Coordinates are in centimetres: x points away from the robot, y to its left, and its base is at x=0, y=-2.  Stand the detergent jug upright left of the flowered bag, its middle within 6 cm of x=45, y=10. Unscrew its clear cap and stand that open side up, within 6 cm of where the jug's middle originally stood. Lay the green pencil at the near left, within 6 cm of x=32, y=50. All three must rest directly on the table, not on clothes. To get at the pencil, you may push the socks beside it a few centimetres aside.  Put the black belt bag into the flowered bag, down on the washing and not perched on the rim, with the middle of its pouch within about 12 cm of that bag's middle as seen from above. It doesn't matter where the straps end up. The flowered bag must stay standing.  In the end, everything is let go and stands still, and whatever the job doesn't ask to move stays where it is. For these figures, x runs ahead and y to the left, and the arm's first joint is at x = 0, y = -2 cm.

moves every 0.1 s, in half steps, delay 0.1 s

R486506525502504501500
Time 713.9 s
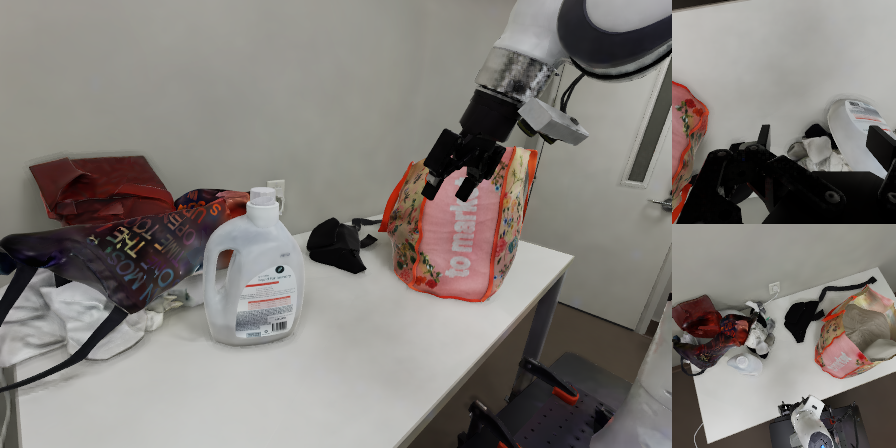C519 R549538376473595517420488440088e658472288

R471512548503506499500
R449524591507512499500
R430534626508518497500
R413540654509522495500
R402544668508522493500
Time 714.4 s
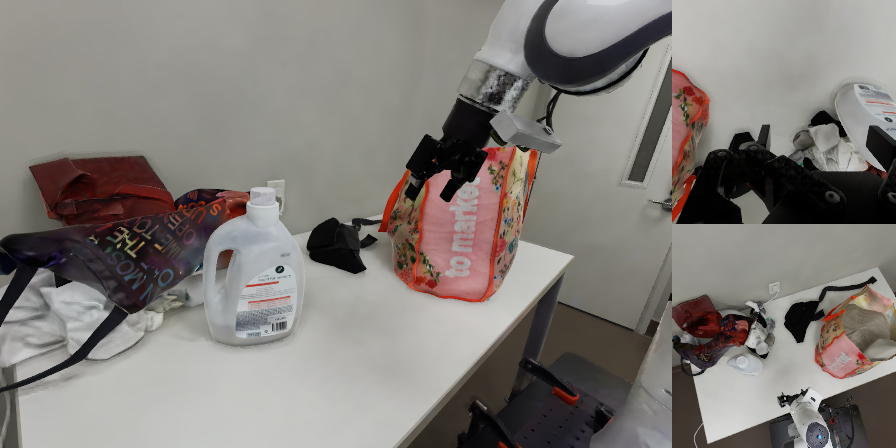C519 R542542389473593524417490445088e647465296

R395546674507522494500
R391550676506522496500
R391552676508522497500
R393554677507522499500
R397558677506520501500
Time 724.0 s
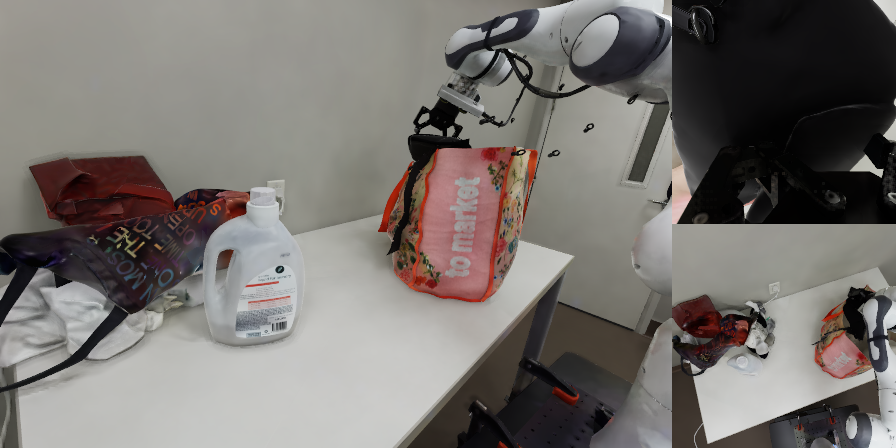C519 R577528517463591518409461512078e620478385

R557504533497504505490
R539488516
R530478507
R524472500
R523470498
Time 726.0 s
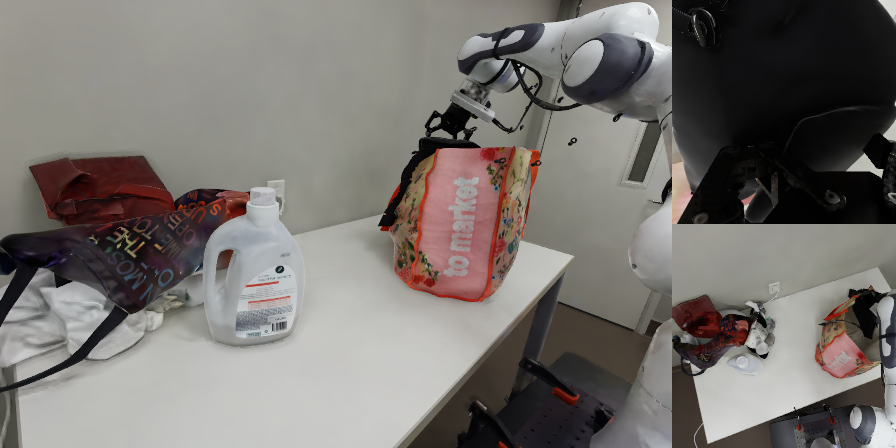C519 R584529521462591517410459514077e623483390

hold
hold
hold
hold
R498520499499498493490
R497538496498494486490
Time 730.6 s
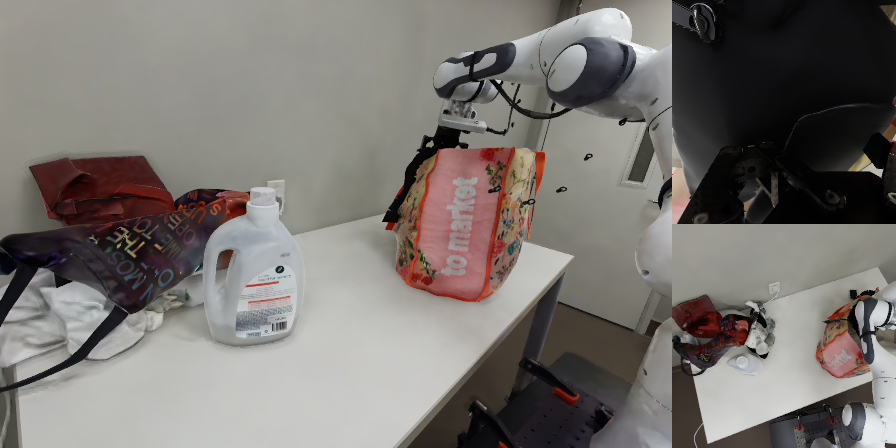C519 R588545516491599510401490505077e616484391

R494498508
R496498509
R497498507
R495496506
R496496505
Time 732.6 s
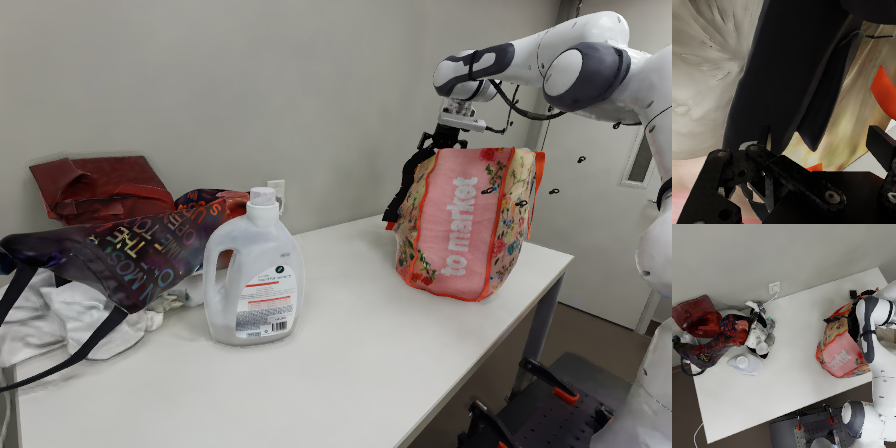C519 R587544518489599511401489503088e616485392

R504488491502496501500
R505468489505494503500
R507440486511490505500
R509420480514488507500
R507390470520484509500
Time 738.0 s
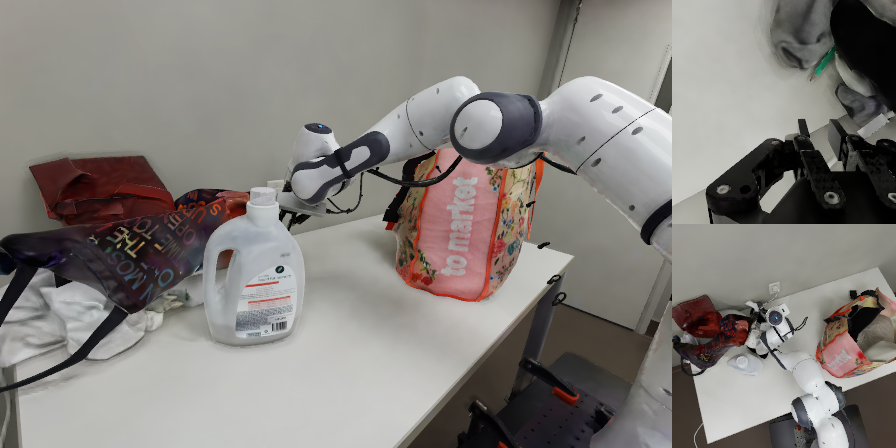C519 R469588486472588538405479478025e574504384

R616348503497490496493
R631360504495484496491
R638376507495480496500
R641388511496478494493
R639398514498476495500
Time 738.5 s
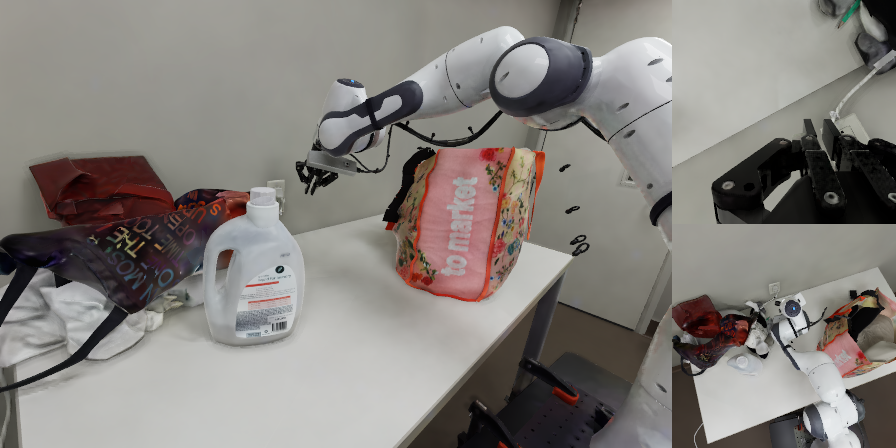C519 R490560496472588539405482473014e586488382

R636400515498476495493
R634400516497476496500
R634404521499476497494
R634406525499476497500
R639420529501476498494
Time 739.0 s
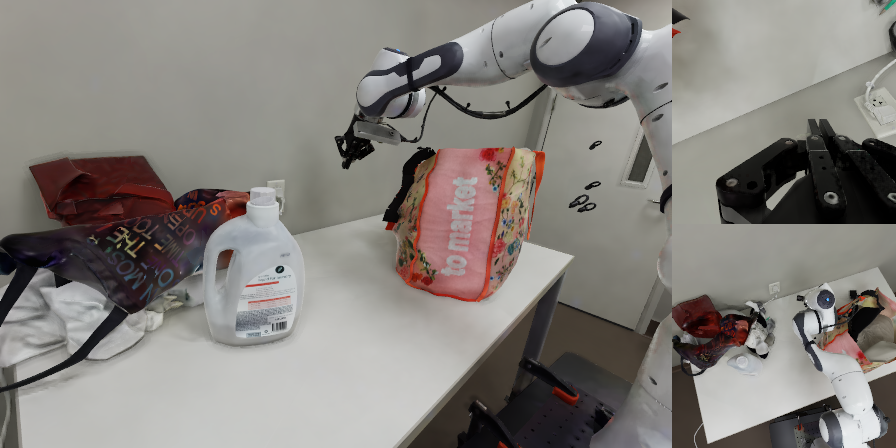C519 R514542505472589537408486464005e599479381

R640430537501476498500
R641446544501478498500
R641458548502478501500
R640474554502480501500
R641484557501482503500
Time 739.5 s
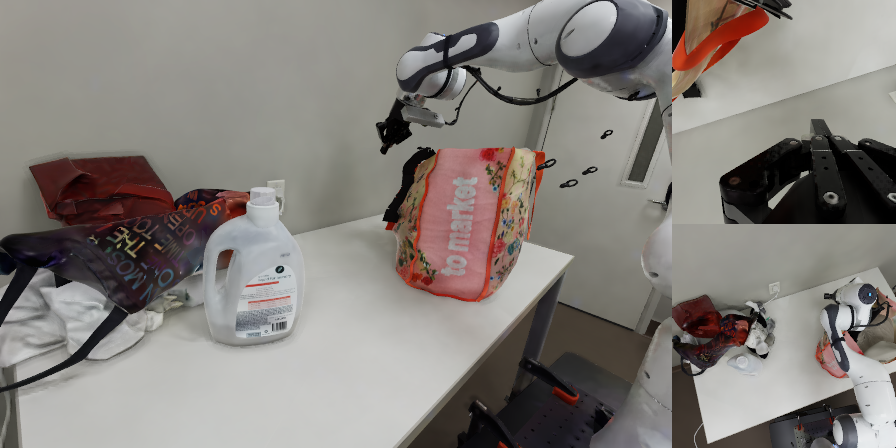C519 R545531516472589536411490456001e609476382

R639494563501482503498
R635500570503482504498
R633506575503482504498
R629510578504484506498
R607528572504484506498
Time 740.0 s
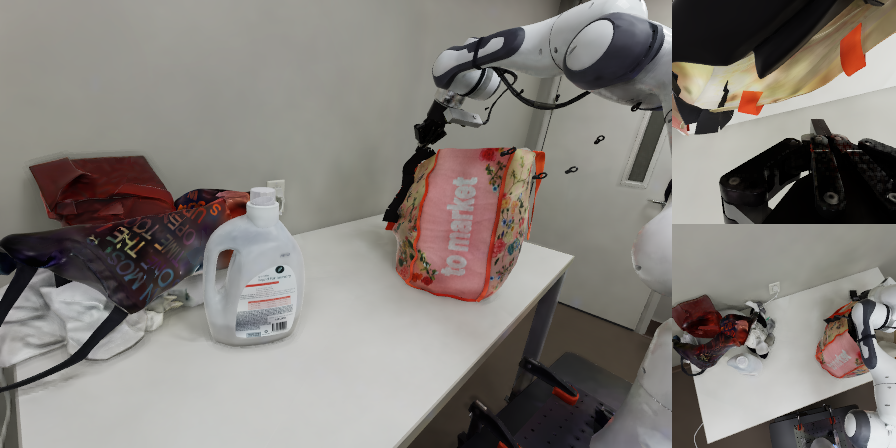C519 R579531528473590534414493450001e619480388

R586546567504486506498
R544568552504488506498
R515580538505490509498
R492582527506492507498
R485576522506492507498
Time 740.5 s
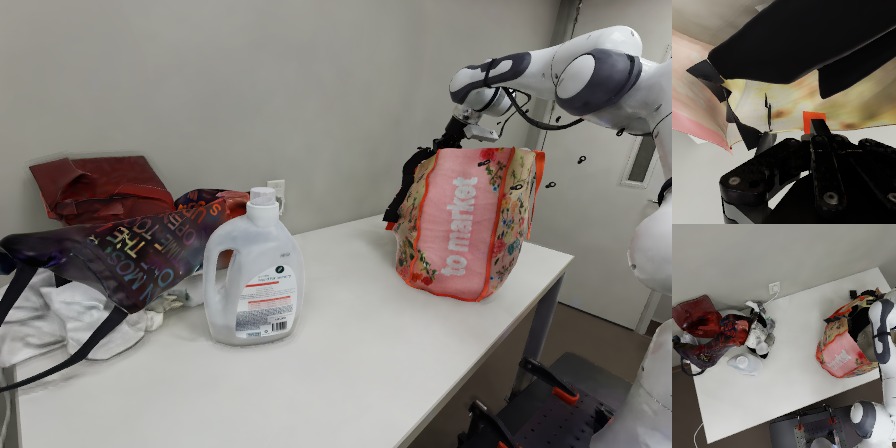C519 R592545536471590532416492447001e624489395

R476560518506494507498
R466546517506494505498
R456522515506496505498
R449506514506496505498
R452496508506496505498
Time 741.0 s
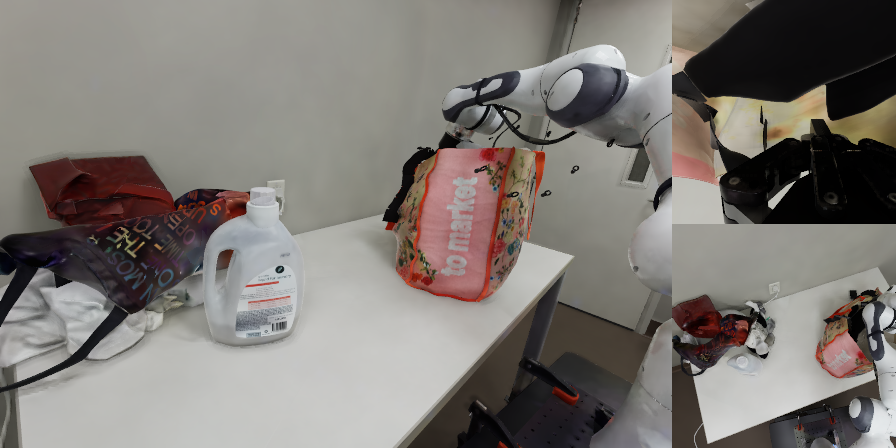C519 R587555538470590531417491445001e623493398

R457492507506498505498
R461492504506500505498
R457492502506500505498
R448492498506500505498
R439492494506500505498
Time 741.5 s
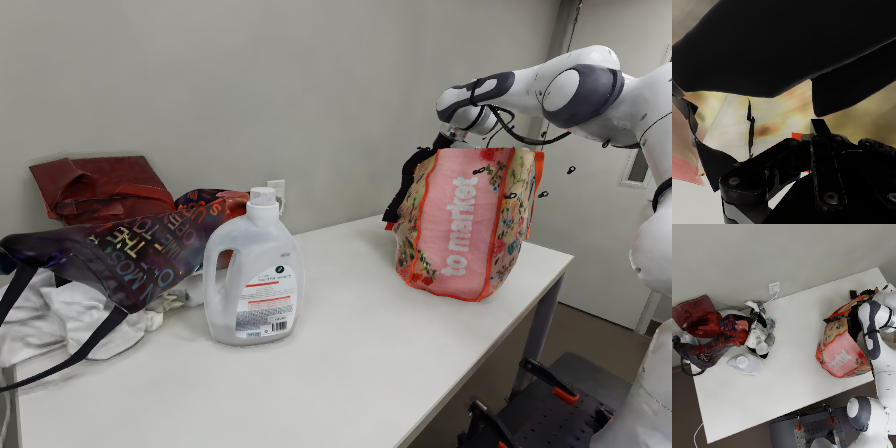C519 R582554537470590531417491444001e621494398

R439492494506500505498
R442492491506502505498
R455490492507502503498
R468490492505500503498
R477490492
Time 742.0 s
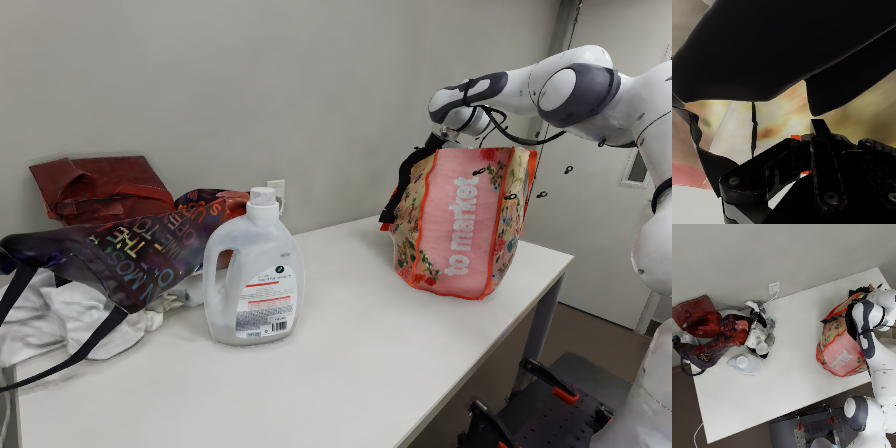C519 R576555537469589532417491444001e619494397

R482492492
R484492492
R484492492
R484492492
R486492493
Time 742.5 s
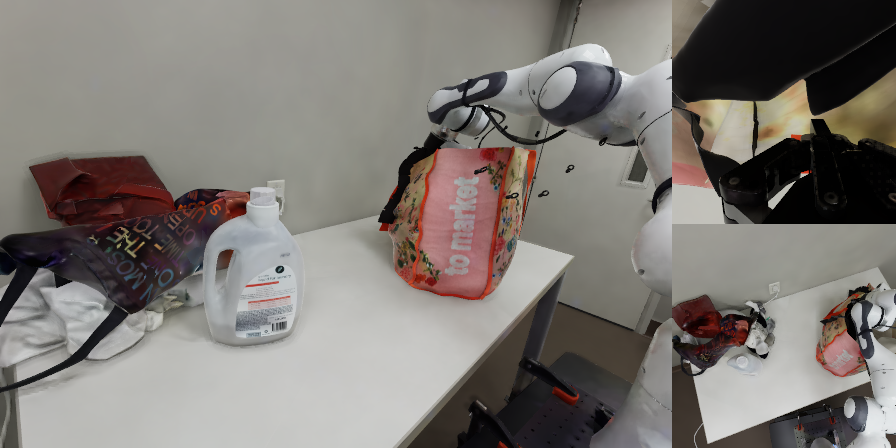C519 R575554537469589533417492444001e618493397

R490494493
R494496495
R499498497
hold
hold
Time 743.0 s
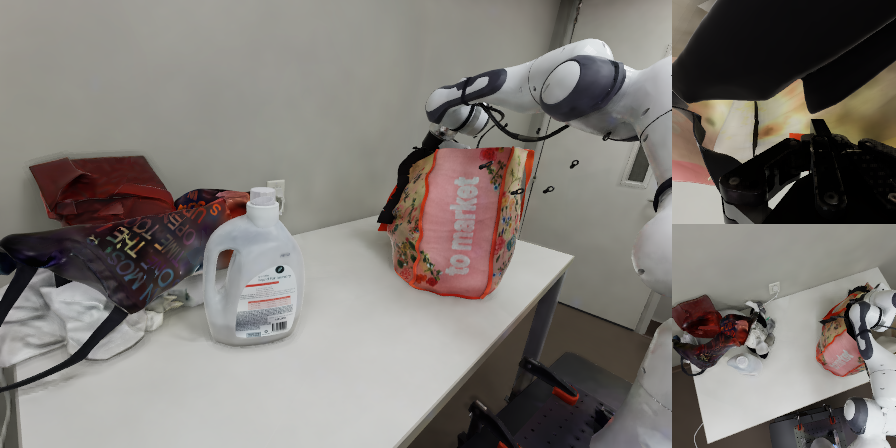C519 R573553536469589534417492444001e618491396

hold
hold
R512482497
R523464493
R522424490
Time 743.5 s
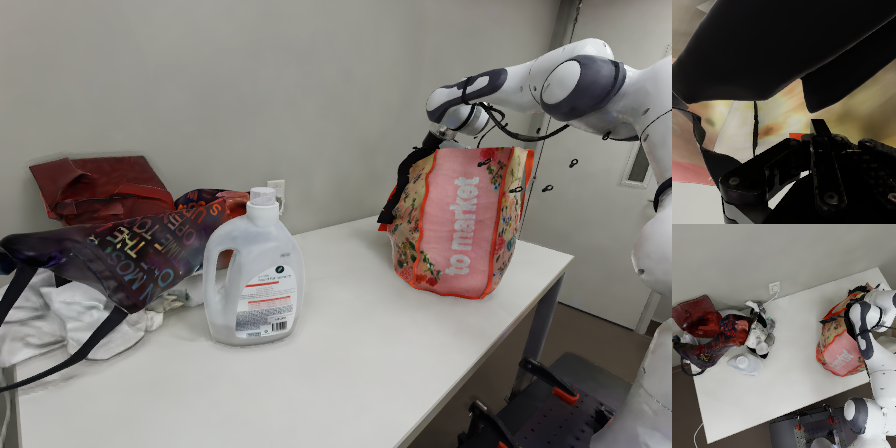C519 R574552536468588534417491445001e618490395

R519394487
R501382478496500498498
R486384474
R450420461494506499514
R419456451493510501500
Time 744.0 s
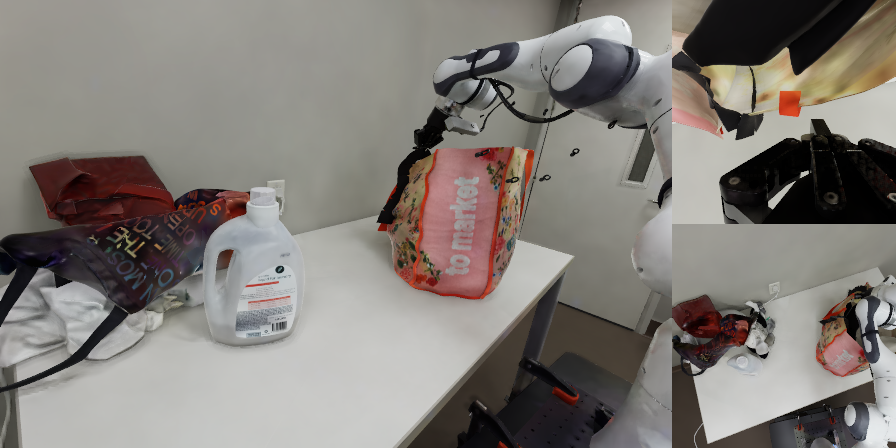C519 R571530532466587536417490445004e616484391

R389492439491516500507
R375514428490518498500
R372528425491520496500
R378534425494522495505
R386546427494522493508
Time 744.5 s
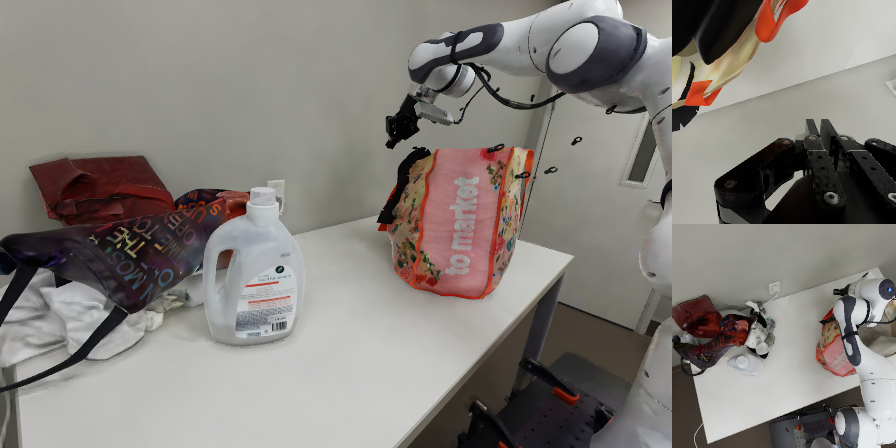C519 R541528519464587533413483453012e608480385

R392556430496522494507
R396574434496520494505
R398588439496518494500
R404604446499516493500
R407614452499514493500
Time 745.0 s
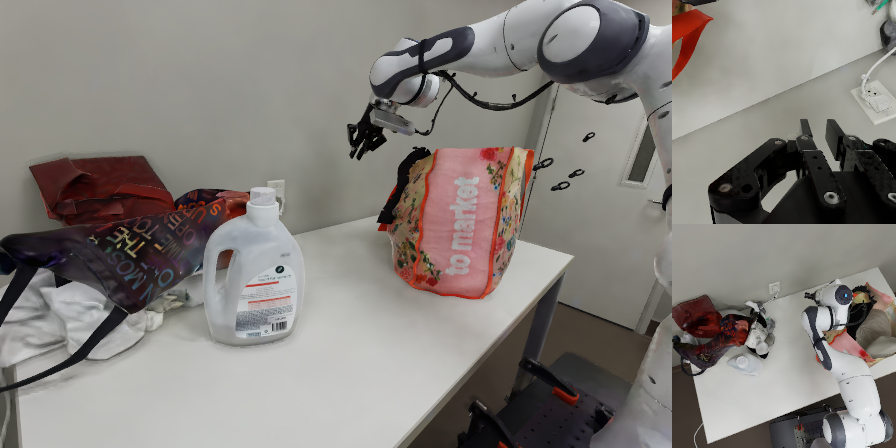C519 R514540504467588533409479463021e598478381

R410626462501512494500
R409636468501512494500
R409640473503510495500
R406642474503510495500
R404642475502510496500
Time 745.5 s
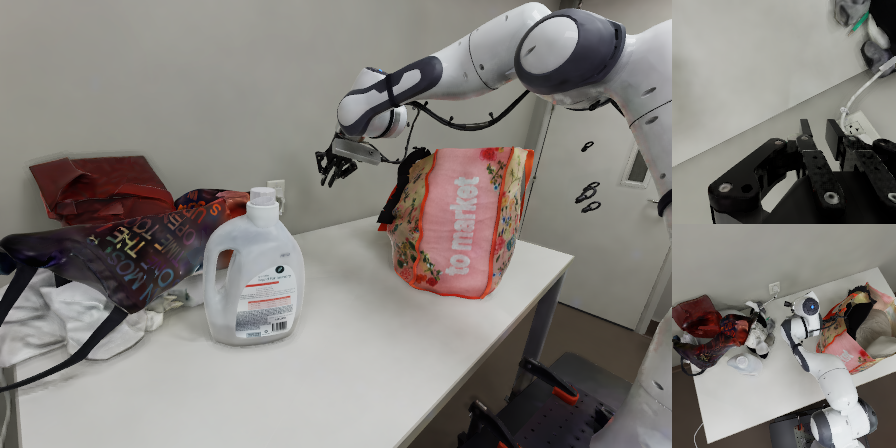C519 R496560493468589533407478469021e589483380

R401640476502510496500
R401634480504508495500
R399630486504508495500
R410614495506506496500
R420600502506506496500
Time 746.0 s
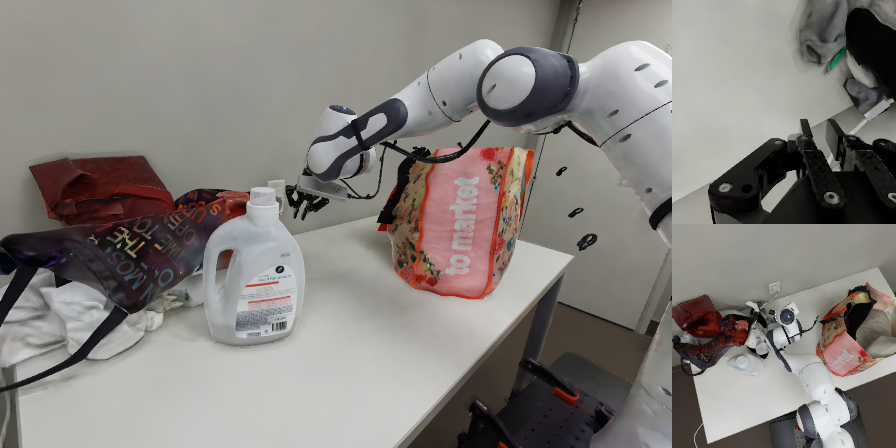C519 R477584482470590532406477475021e577494380

R441576512506504496500
R456558519506504496500
R475536526507502494500
R487524527507502494500
R496516527507500494500
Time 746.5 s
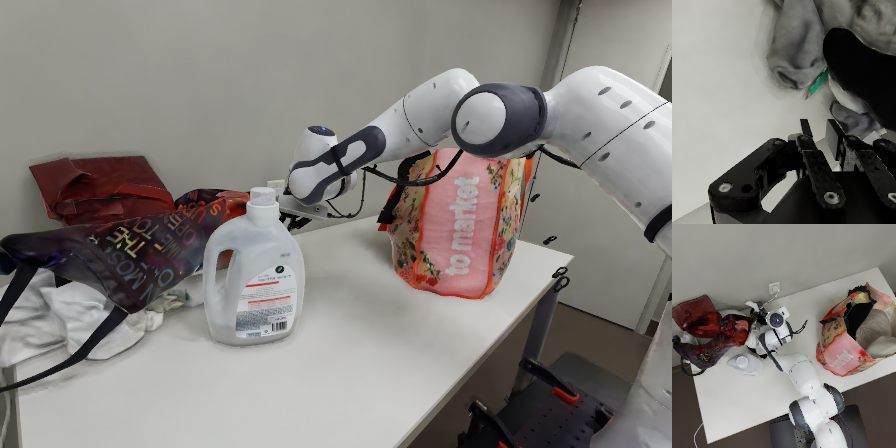C519 R467595479469589533406476478021e570504381

R500514524507500494500
R501516522505500494500
R501518521505500494500
R500516518505500494500
R499508513
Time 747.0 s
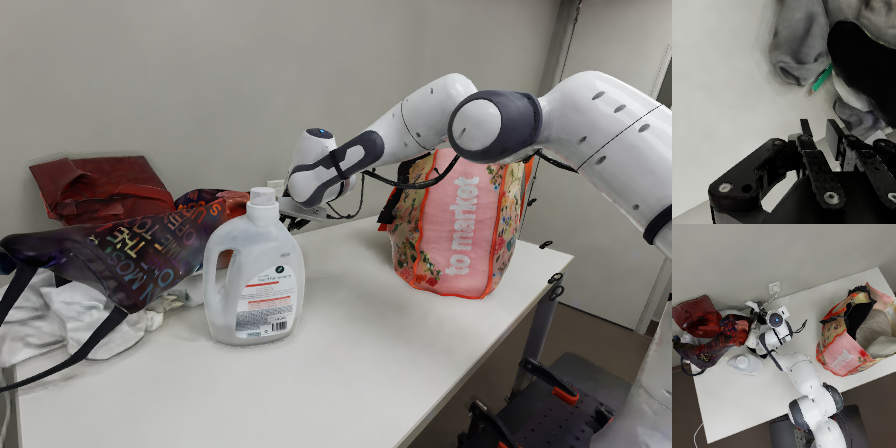C519 R467597481471589535405478477021e569507381

R497498507
R496492503
R498490499
R501494498
hold
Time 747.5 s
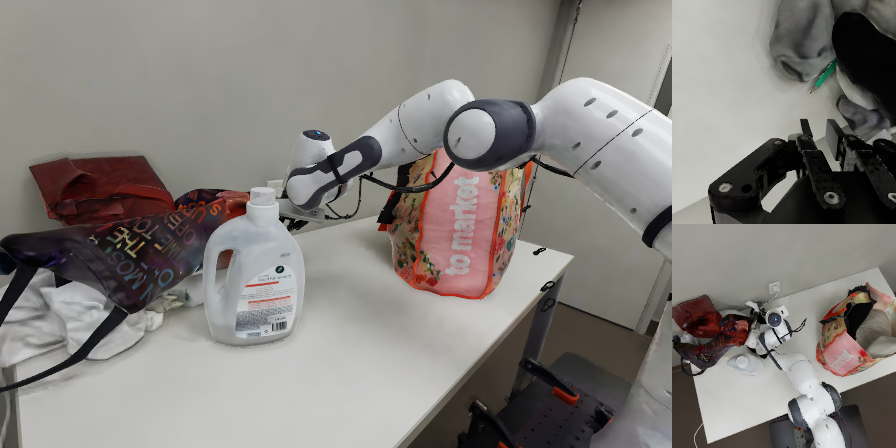C519 R466597482472589536405479477021e568509382

R504502497
R504502497
R504502497
R504502497
R504502497
R504502497
R504502497
R504500497
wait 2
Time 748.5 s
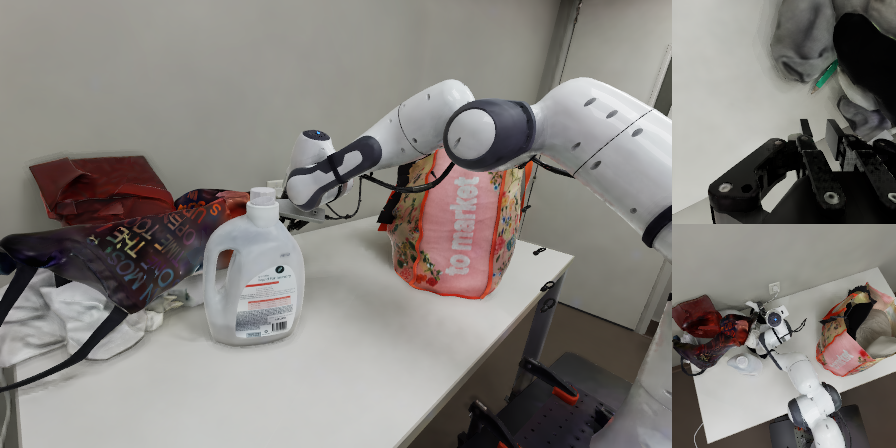C519 R467597482472589536405480477021e568510382

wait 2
R488516501
R476536504
R461562508
R445580514501498503500
R446582517
R452576517
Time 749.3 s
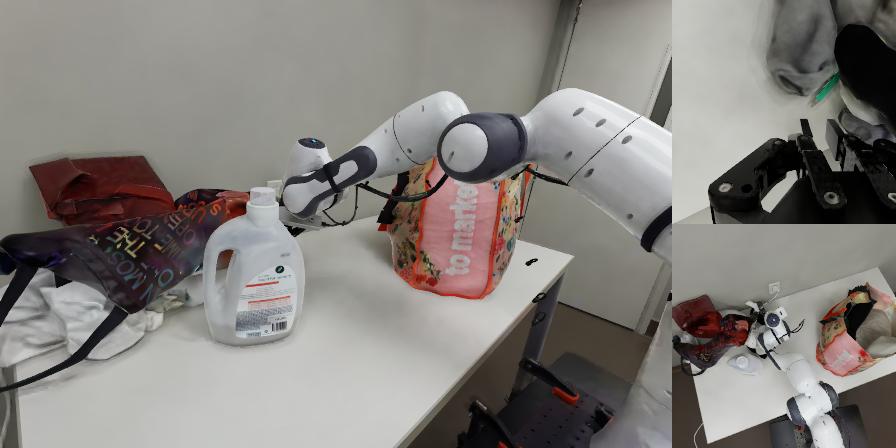C519 R463606482473590535405480476021e566517382

R466558517
R474540517
R480522510
R480514504
R482510496
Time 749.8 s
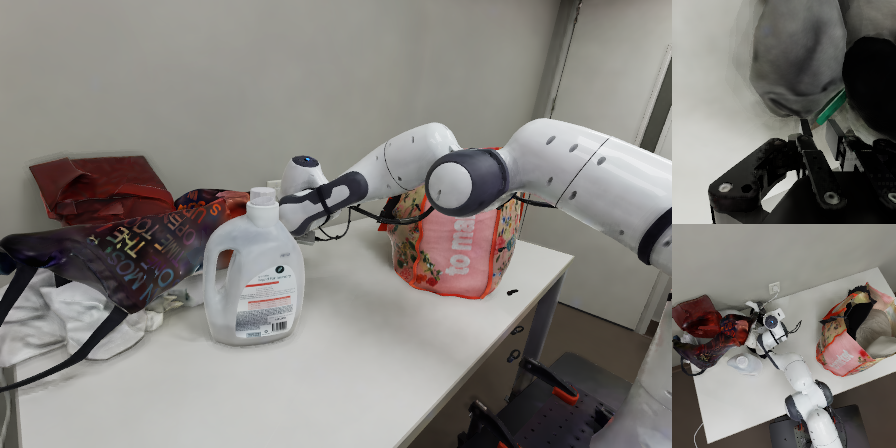C519 R460614483472589536405480476021e564528383

R481510489
R485510491
R487510494
R492510498
R494510499
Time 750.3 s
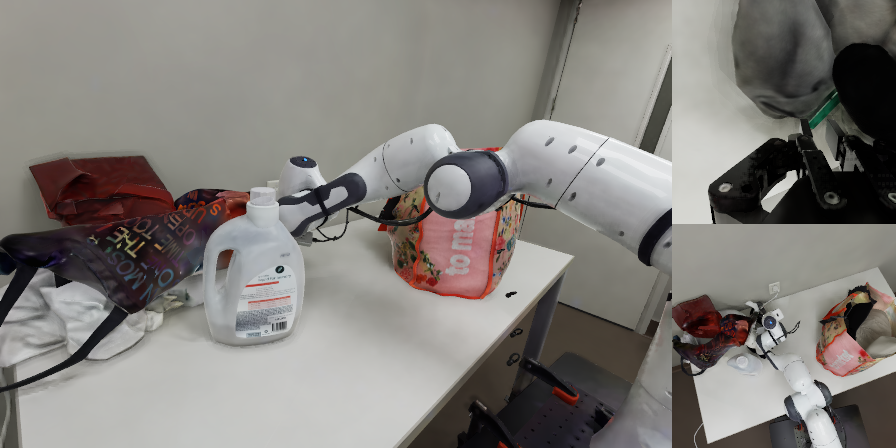C519 R459614481472589535405479476021e564529382

R496510500
R496510500
R495508502
R493508501
R496508500
R496508498500500500495
R496508498500500500495
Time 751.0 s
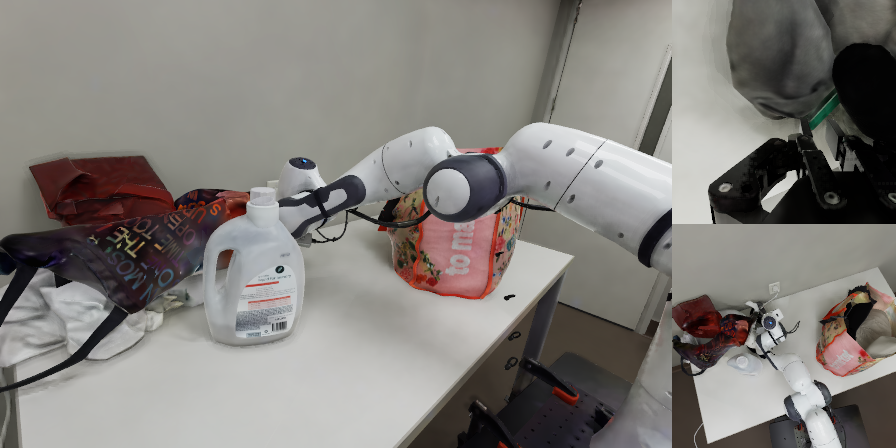C519 R458614482471589536405479476020e564530382

R499508497500500500491
R499508497498500499495
R501508498498500499489
R501508498498500499493
R504508497498500499490
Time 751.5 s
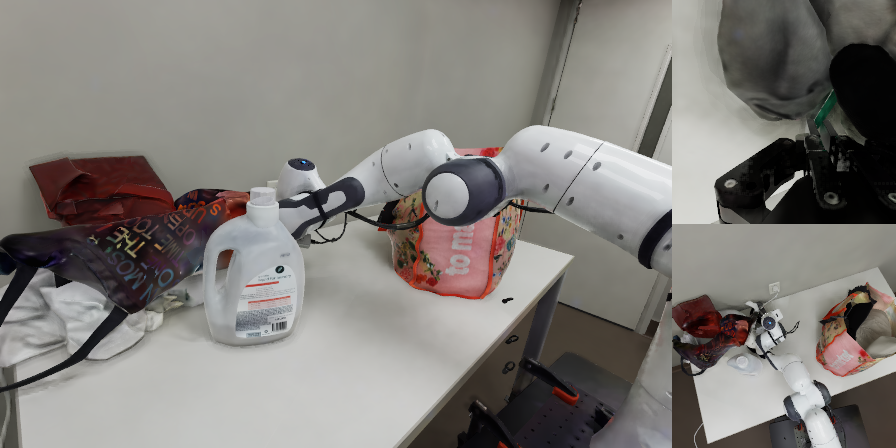C519 R457615482471588537405479476008e563531382

R505508498498500499492
R506508496498500499492
R506508496498500499492
R506508496
R506508496
R506508496
R506508496
R506508496
R506508496
R506508496
R506508496
R506508496
R506508496
R506508496
R506508496
R506508496
R506508496
R506508496
R506508496
R506508496
R506508496
R510482498
R513458500
R527432495499498497492
R537406491499496497492
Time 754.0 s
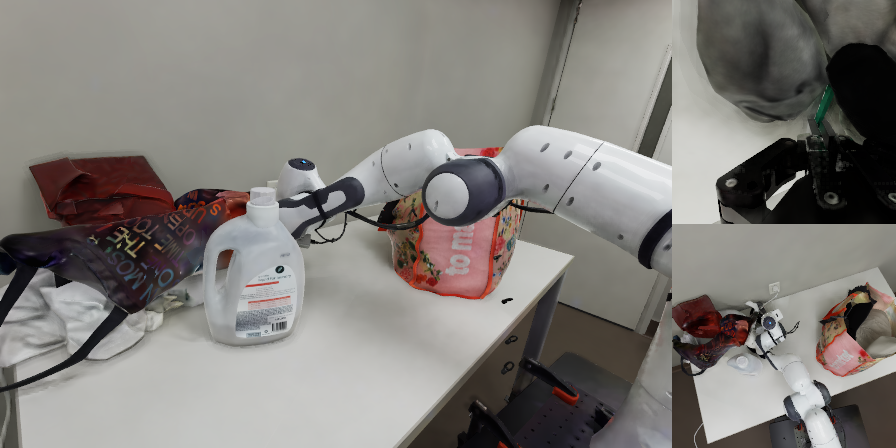C519 R458614482471589536405479476007e564529382

R570396469501486494493
R597394448502478490493
R631404418504470486493
R663426387502464481493
R695470346496460471493
